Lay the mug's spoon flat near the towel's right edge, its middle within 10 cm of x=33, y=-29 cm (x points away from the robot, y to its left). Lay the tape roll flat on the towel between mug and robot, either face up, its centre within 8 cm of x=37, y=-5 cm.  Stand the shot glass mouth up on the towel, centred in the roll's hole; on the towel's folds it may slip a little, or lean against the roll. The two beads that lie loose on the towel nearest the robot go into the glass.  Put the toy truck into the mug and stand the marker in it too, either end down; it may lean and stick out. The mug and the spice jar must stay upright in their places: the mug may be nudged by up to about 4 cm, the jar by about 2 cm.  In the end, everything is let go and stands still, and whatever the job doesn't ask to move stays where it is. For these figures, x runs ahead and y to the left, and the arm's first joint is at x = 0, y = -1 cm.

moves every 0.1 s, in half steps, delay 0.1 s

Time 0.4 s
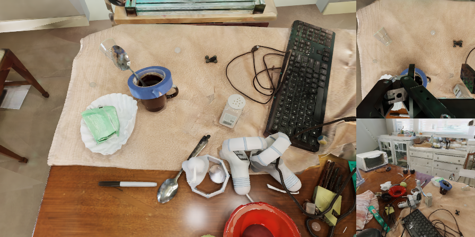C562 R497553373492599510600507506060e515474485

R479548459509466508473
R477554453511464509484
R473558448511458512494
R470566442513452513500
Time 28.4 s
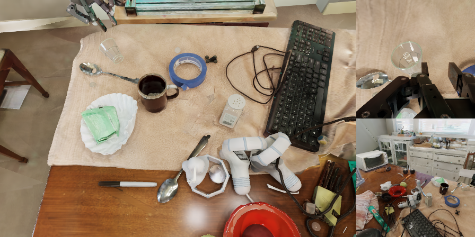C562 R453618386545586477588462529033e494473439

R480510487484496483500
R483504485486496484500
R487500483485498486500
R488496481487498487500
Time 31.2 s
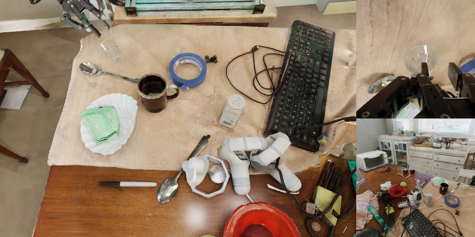C562 R448623385556577469582454534033e484480429

R525540494506502506500
R522534499505500508500
R519528500503500507500
R516522501503500507500
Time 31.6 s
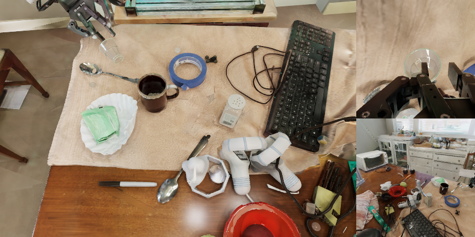C562 R451627383556577470582453532033e483481426

R516522501503500507500
R516522501503500507500
R516522501503498507500
R514520504503498507500
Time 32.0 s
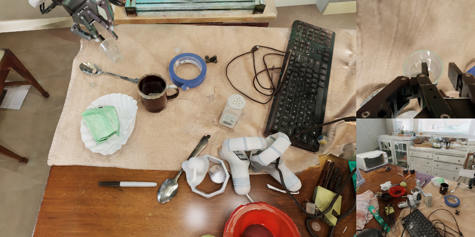C562 R452629382556577470582453532033e483482425

R510516506503498507500
R507512507501500506500
R506510506500500507500
R506508506500500507500
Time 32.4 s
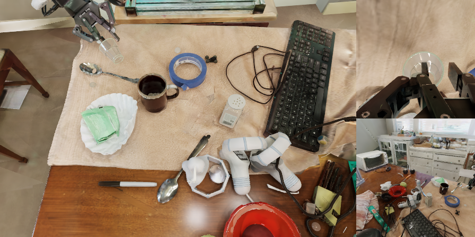C562 R453630382556577470582453532033e483482424

R506508509503498507500
R507506507
R505500503
R502496504
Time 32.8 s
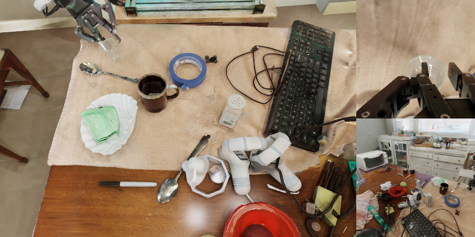C562 R454632383554579471583454532033e483482424

R498494503
R498492503
R499492502
R500494500
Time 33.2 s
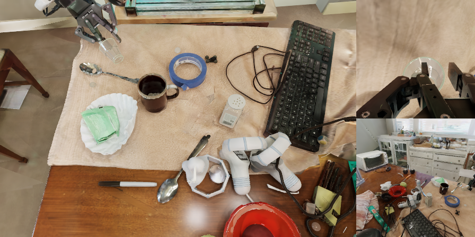C562 R454632383554580472584455532033e484482424

R503496499
R503498499
hold
hold
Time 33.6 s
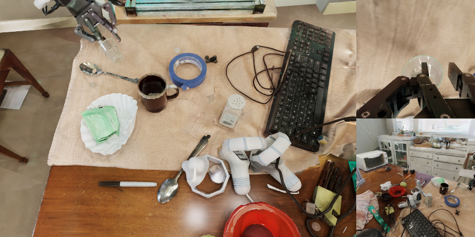C562 R454631383553579471584455532033e484482424

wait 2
R500500500500500500467
R500500500500500500467
R500500500500500500469
R500500500500500500480
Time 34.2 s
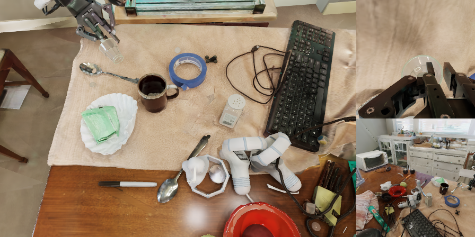C562 R454631383553579471584455532015e484482424

R500500500500500500490
R500500500500500500491
R500500500500500500491
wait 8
R495470504
R490440505
R509422501510502506491
R531412491520504513491
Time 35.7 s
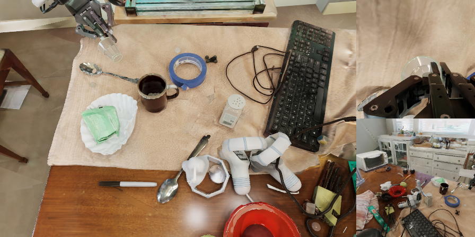C562 R453629383553580472584456532009e486480427

R564426481531506519491
R583446472537508528491
R594464469539508531491
R596472470541508532491
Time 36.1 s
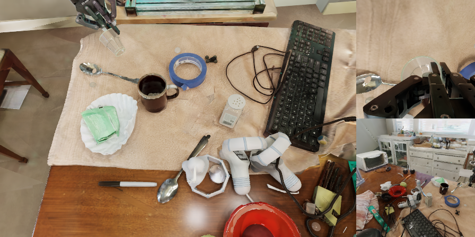C562 R460619380545588485588459524009e495474436

R592476472543508534491
R585478473543510534491
R579480471543510534491
R577480470543510534491
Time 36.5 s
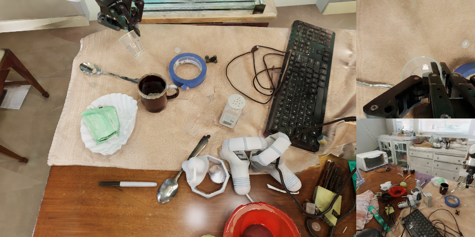C562 R474616376529595505594470514009e504471442

R576482472543510534491
R577480470544510532491
R575478466547510531491
R573478463548510532491
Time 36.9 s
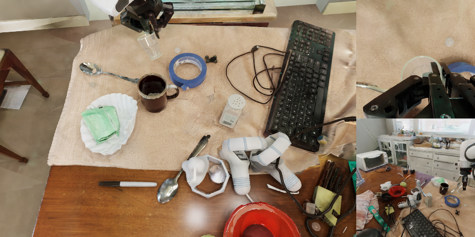C562 R488613372514596523599485506009e508470441

R570484459551510532491
R569490458553510533491
R544498464539508524491
R539502463537506523491
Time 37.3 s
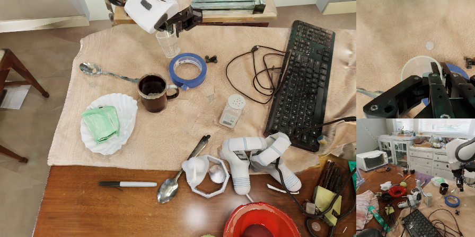C562 R501609369501591542600498501009e511472433

R533502469536506522491
R534498472536506522491
R529500473529504518491
R523508474524504515491
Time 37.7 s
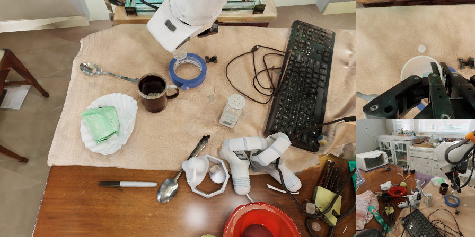C562 R507608366494584555600508499009e513476423

R516514477522504514491
R513516482520504513491
R512518484519502512491
R512518484517502511491
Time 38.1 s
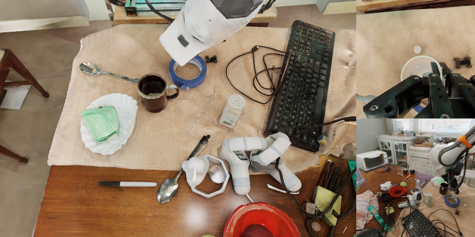C562 R510609364492579560599512498009e514479416

R512516484517502511491
R511514486517502511491
R510512487515500509491
R506510490514500508491
